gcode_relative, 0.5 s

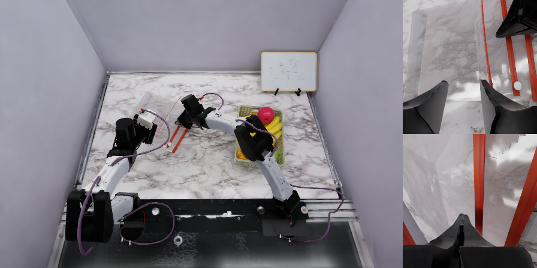R 423 141 23, 50 47 -73, -34 -66 -66, 0. L 332 254 119, 85 -33 -42, -43 -88 -20, 42. Camera -163 41 951, 49 -1 -87, -1 -100 1

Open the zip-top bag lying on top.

T1 G91 G1 X-0.1 Y0.4 Z-0.4 A-0.1 B0.0 C-0.2 S0.0
T2 G91 G1 X-16.3 Y-25.5 Z-10.1 A0.5 B0.4 C-2.5 S41.5
